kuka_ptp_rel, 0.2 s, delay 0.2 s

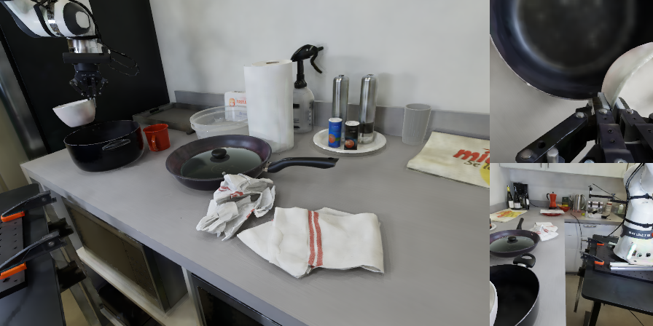R joints 30 34 21 -98 -8 124 -26, 414 493 187, -14 -1 -99, -97 18 13, 6. Camera 265 -664 398, 50 75 -44, 80 -59 -9

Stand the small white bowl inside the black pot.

PTP_REL {A1 -2.26, A2 -1.42, A3 -0.30, A4 -2.86, A5 1.15, A6 1.58, A7 -0.91}
GRIP(0.1)
